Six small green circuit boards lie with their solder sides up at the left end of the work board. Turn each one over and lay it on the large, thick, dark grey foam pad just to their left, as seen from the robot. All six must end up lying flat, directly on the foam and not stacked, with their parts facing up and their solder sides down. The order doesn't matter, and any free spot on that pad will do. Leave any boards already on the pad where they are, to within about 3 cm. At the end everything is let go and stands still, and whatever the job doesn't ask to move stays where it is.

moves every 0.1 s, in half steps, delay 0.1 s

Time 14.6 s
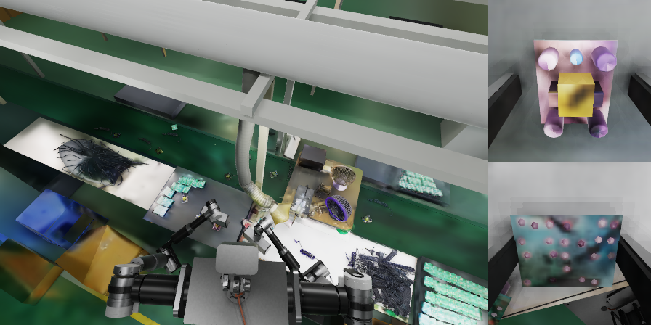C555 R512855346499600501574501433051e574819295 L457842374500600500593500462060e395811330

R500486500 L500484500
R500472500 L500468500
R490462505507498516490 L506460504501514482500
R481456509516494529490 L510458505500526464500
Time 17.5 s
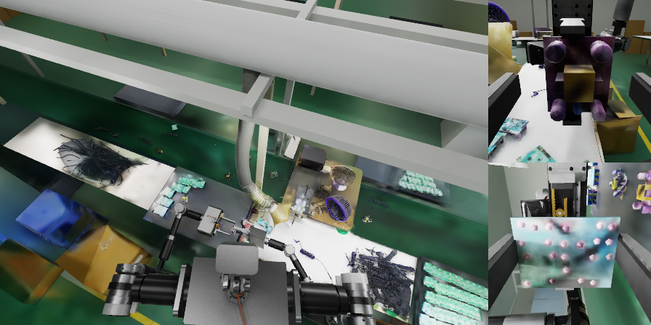C555 R483814359407504537503600499052e597823254 L482813359593494464464500407061e392822300

L518500493
L512498495
L506498498
L502500500500500500471
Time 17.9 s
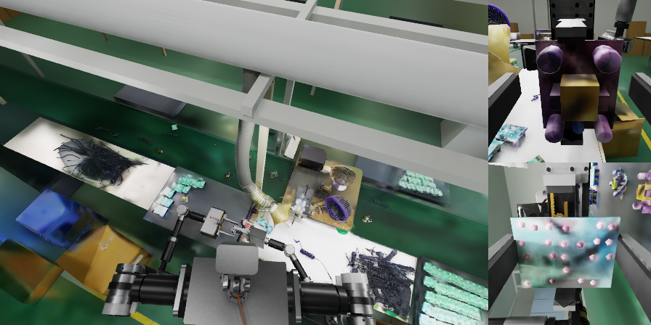C555 R483814359407504537503600499052e597823254 L486813358593493465465500406061e394822298

L500500500500500500471
L500500500500500500489
L500500500500500500491
L500500500500500500491
L500500500500500500491
R502500500500500500522
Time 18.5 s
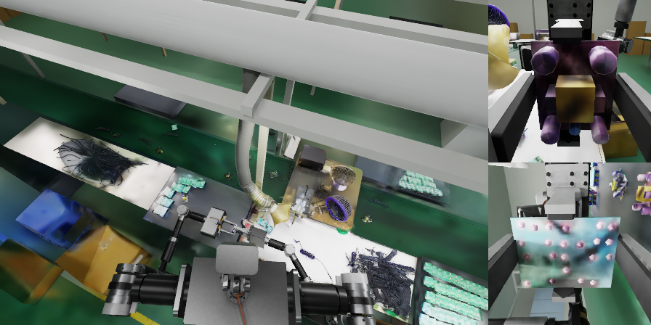C555 R484814359407504537503600499052e597823254 L486813358593493465464500407041e394822298

R504500498500500500522
R512500495500500500508 L486500505
R522498493 L475502510
R526506494494502492500 L467506520505500512490
